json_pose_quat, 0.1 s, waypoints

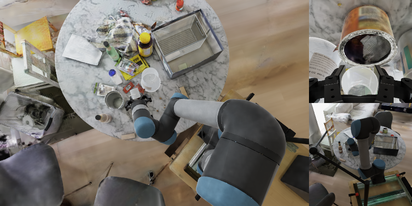R 449 126 92, 52 -30 -80, 50 87 -1, 43. Camera 283 179 966, 8 -10 -99, -77 -64 0
{"arm": {"position": [0.449, 0.126, 0.092], "rotation": [0.304, 0.242, 0.917, -0.085], "gripper": 0.043}}

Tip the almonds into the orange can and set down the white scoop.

{"arm": {"position": [0.450, 0.119, 0.099], "rotation": [0.217, 0.252, 0.941, -0.057], "gripper": 0.042}}
